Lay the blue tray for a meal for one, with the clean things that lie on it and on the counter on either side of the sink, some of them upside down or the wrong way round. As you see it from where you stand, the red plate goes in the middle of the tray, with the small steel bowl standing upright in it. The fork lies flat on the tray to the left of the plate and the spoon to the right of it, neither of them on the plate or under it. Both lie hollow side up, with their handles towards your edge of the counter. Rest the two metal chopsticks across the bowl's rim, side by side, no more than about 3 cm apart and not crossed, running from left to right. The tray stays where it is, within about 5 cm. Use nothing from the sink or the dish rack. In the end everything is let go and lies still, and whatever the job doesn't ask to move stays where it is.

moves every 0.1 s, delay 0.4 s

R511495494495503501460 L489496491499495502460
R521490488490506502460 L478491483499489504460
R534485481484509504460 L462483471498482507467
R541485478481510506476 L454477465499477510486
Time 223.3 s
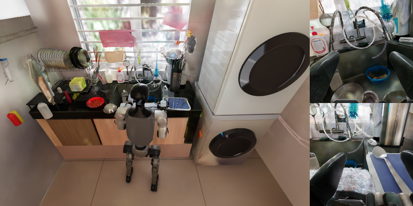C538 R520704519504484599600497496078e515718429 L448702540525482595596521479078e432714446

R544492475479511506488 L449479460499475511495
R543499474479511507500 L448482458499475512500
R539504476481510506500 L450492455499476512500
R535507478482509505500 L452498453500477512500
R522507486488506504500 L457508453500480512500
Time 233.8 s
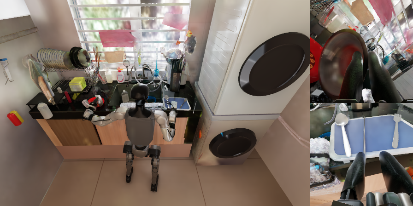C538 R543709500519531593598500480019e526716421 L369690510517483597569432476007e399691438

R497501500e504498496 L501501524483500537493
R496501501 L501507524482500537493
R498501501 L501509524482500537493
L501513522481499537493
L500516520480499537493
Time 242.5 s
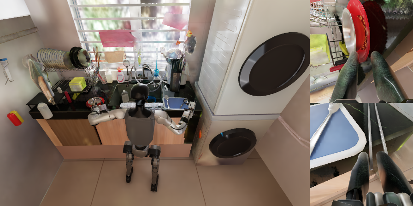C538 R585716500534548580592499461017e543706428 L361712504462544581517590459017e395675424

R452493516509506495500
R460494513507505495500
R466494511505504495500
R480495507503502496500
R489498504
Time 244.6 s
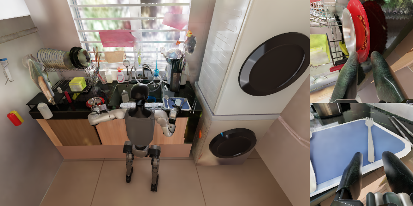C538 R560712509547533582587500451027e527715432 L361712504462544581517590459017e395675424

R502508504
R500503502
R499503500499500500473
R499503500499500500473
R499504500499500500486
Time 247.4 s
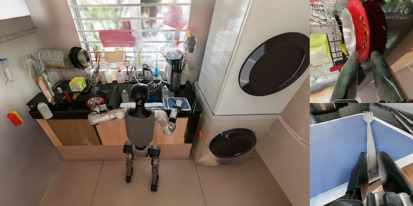C538 R563717513548533582587498450013e528715434 L361712504462544581517590459017e395675424

R494473494492495444490
R493474494493495444490
R493476495493495445490
R494479495492495445490
R494481496492495444490
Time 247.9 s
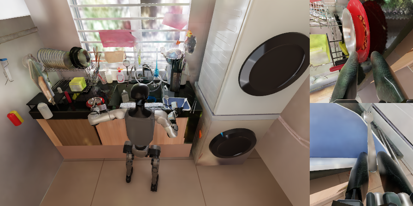C538 R562714507560513579563431463013e536711426 L361712504462544581517590459017e395675424

R493484497492495444490
R493486498492495444490
R492486500492494444490
R492488501492494444490
R492491502491495444490
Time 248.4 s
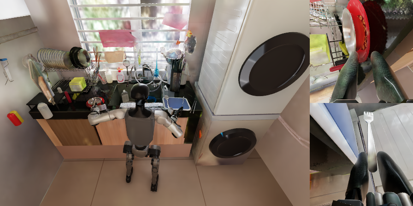C538 R560713503553483583494402483013e543706424 L361712504462544581517590459017e395675424

R492494503491495444490
R493497504491496444490
R494500504490496444490
R495501504492497451490
R495503504493496458490
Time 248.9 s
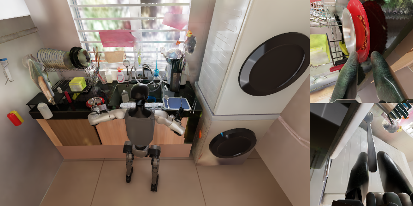C538 R558714501526465590425434497013e546703427 L361712504462544581517590459017e395675424

R498508504496498473490
R499513504498498485490
R501514504499499494490
R507512503
R509506503
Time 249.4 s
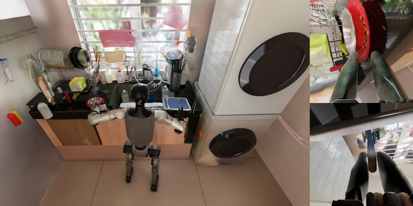C538 R557718502501467594400494498013e545703432 L361712504462544581517590459017e395675424

R509504503
R508501503
R506500503
R505500503
R505500503
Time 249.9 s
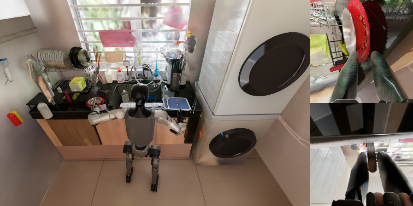C538 R555723502497467594400500496013e539708436 L361712504462544581517590459017e395675424

R504499503
R502499502
hold
hold
hold
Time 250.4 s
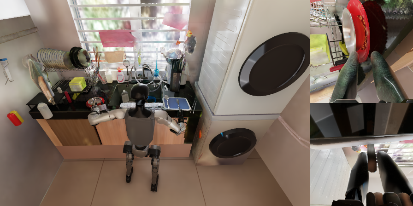C538 R556723502497467595400499497013e539708436 L361712504462544581517590459017e395675424

hold
R499499500500499499514
R500499500500499499513
R500499500500500499511
hold
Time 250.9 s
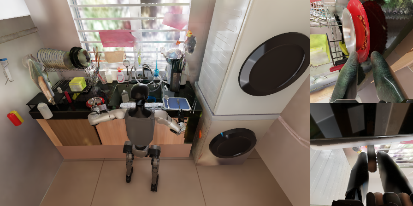C538 R557723502498468595400498497013e540708436 L361712504462544581517590459017e395675424

hold
hold
hold
R499501489
R498502478
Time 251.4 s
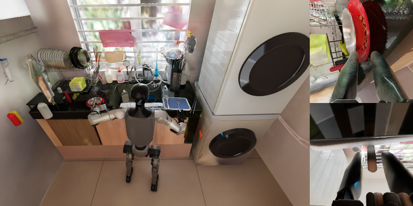C538 R557723502498468595400499497025e540707435 L361712504462544581517590459017e395675424

R497504472499499511500
R496505474499498521500
R496505483498499539500
R498505490498502551500
R495501498498503559500
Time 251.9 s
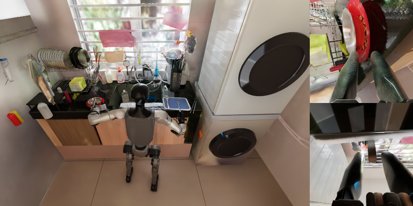C538 R557724496498469595400497497025e542706431 L361712504462544581517590459017e395675424

R492499502500504562500
R488495507501504563500
R486492509502504563500
R482488513503503563500
R479486515504503563500
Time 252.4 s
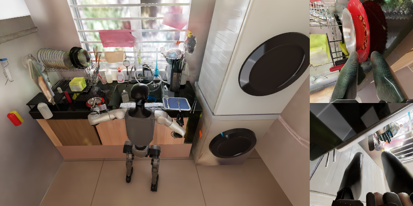C538 R555724491518479596424435500025e547701420 L361712504462544581517590459017e395675424

R476483517504502563500e493507492
R474482518504501562500e489512494
R473479519503499562500
R473479520503498561500
R473481520501497561500
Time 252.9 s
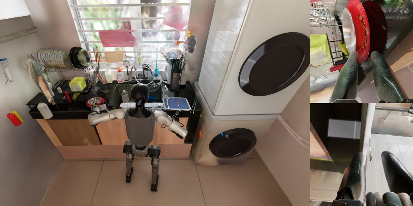C538 R549720495534501594497400502025e548699416 L361712504462544581517590459017e395675424

R475484520500496561500
R478488516498495557500
R479491514498494554500
R484494509497494541500
R487495506498495531500
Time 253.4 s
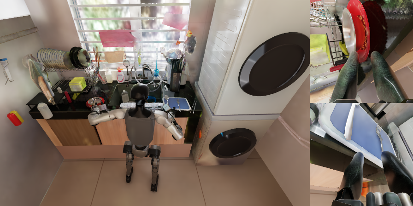C538 R540713504521527594577437501025e542706418 L361712504462544581517590459017e395675424

R493496502500497517500
R495497500501498509500
R497497499501499503500
R496496500
R497496500
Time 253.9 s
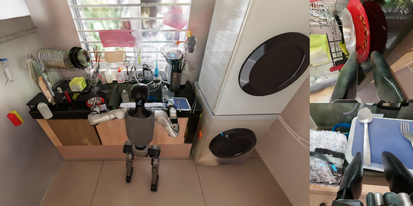C538 R535710510493537593600498508025e536711427 L361712504462544581517590459017e395675424

R496496500
R497496500
R498497500
R499498500
hold
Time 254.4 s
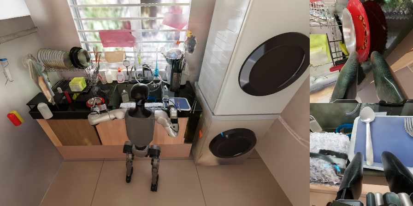C538 R535710510492537593600500509025e536712428 L361712504462544581517590459017e395675424

hold
hold
hold
R499505509498500500500
R499511517495500499500
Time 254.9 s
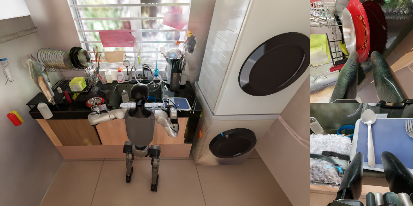C538 R534710510491536593600501509025e535712429 L361712504462544581517590459017e395675424

R498518525492501499500
R500523526490502498500
R501525517492502498500
R502525508494501499500
R502515502497500499500
R502507501
R501503500499500498475
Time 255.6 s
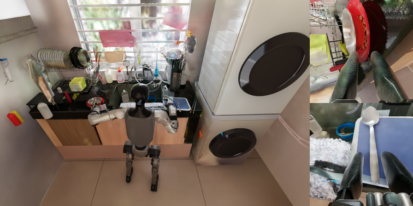C538 R532715519491543590600502509025e535711436 L361712504462544581517590459017e395675424

R502502500500501498475
R502502500500500498487
R501502500499500499487
R501502500499500499487
R502502500
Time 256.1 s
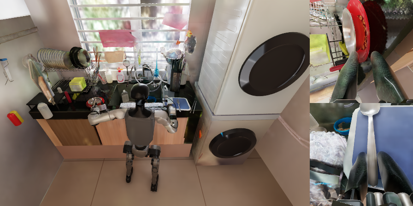C538 R533718520491544589600502509014e535711437 L361712504462544581517590459017e395675424

R501502500
hold
hold
hold
hold
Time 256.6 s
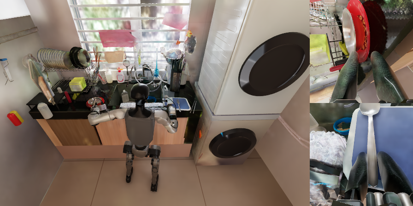C538 R533718520491544589600501509014e535711437 L361712504462544581517590459017e395675424

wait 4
R500489499
R500478499
R513472499501501500490
R525468501505500501490
R542474502507500501490
R551481503508500502490
R557485503508500502490
R560488501506500501490
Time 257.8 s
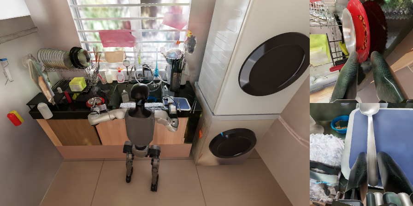C538 R538713519495548588600498507014e538708439 L361712504462544581517590459017e395675424

R562490499504501500490
R561491498503500500490
R557494497502500500490
R554499496501499500490
R534507497
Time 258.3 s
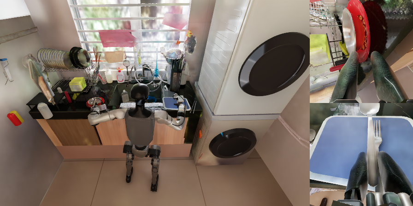C538 R562712518494546589600501506014e547700438 L361712504462544581517590459017e395675424

R518512497
R503514499502498498490
R499509504504498498490
R499502505504498498490
R499499503
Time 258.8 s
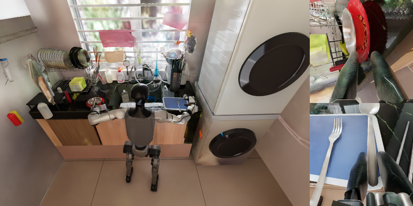C538 R581716516495548588600503505014e551692443 L361712504462544581517590459017e395675424

R498498502
R498498501
R498498501
R498498502
R498498501
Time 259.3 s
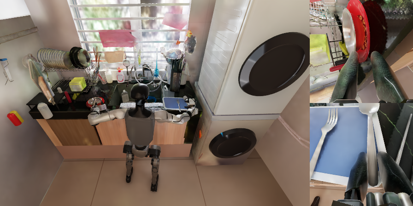C538 R581718516494546589600501506014e550692444 L361712504462544581517590459017e395675424

R499498501
R499498501
R499498501
R499498501
hold
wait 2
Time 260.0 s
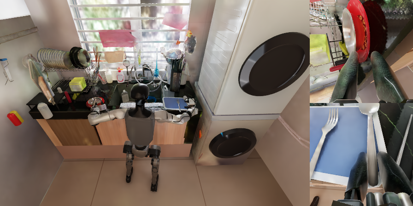C538 R581718517494546589600501507014e550693444 L361712504462544581517590459017e395675424

hold
R501499500500501500514
R501499500500501500510
R501499500500500500508
hold
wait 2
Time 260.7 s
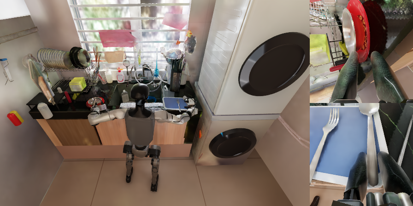C538 R580718517494546589600501507023e550693444 L361712504462544581517590459017e395675424

R501490496
R501481492
R495476487502500500500
R489474486504501500500
R475481480506502500500
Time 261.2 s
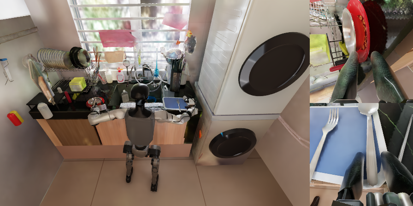C538 R581718516494546589600501507023e550693442 L361712504462544581517590459017e395675424

R466484477508502500500
R459487474510503500500
R460485474511503500500
R466486476509503499500
R473488480507503498500
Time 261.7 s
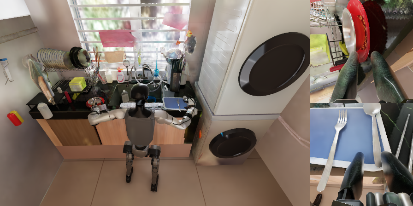C538 R574714507495545589600501505023e549697429 L361712504462544581517590459017e395675424

R486491488505502498500
R495495494503502499500
R502497498
R502500498
R503500498
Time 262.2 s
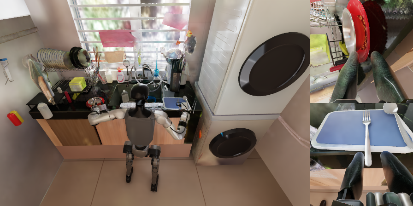C538 R559711497498536593600501501023e542705415 L361712504462544581517590459017e395675424

R503500498
R502500498
hold
hold
hold
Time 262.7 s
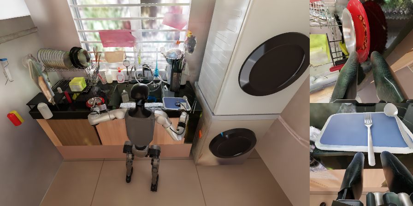C538 R560710497499535594600501500023e541705414 L361712504462544581517590459017e395675424

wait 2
R500506507498499500500 L498507506
R499510515497498500500 L495514512
R499517521495498500500 L493517515
R500520521494498499500 L492518513
R500521514495499499500 L492516511
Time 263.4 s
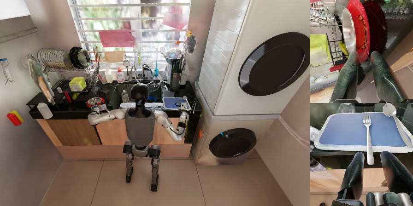C538 R560711497500535594600501500023e541706415 L361712505463544582518590460017e395676426

R501520507497500499500 L493514510
R501513502 L495511504497501500500
R500505502 L498507500
R500501501500499498477 L500504499498501500482
R500500501500499499477 L501502500499500500482
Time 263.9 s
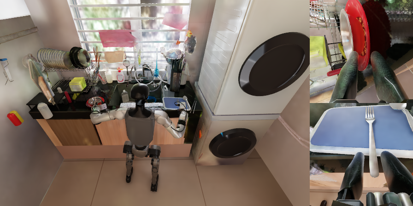C538 R559717504497539592600502502023e543706420 L358717512462543582518590461017e395680432

R500500501500499499488 L501501500499500501494
R500500501500500499488 L501501500499500500495
R500500501499500499488 L502501500499501500495
L501501500499501500495
hold
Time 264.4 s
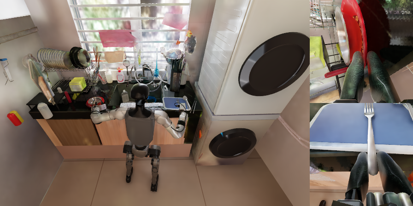C538 R559719504497539592600502502013e542706420 L357718513463544582518590460005e395681434

hold
hold
hold
R500489500
R500478500
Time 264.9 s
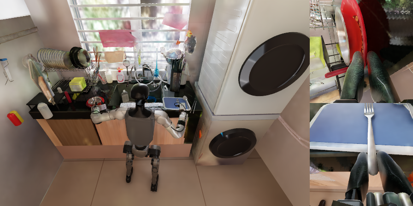C538 R559719504497540592600501502013e542706421 L357718513463544582518590459005e395681434

R488475505
R475478511502499501490
R461489516
R453497518500497501490
R448501519499497501490 L502494500
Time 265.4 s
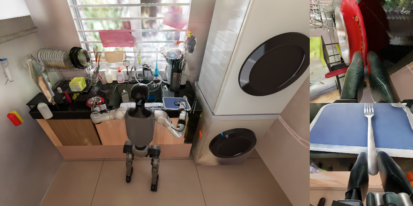C538 R559714505498541591600499502013e543706423 L357718513463544582517590459005e395681434

R447501519498497501490 L503487500
R447502518498497501490 L504481501
R449503517497497501490 L502476502503498500495
R465509510498498500490 L501471504504498500495
R480515505 L501468506506498501495
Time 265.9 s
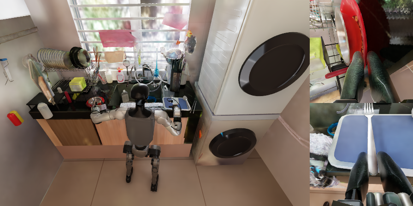C538 R543711512497540591600500504013e540709429 L358718512463546581517589457005e395680434

R493518502 L499472508506499501495
R495517503 L499479507506499501495
R496510502 L497485505505499501495
R496504502 L496487505505499502495
R496502501 L496487505505499502495
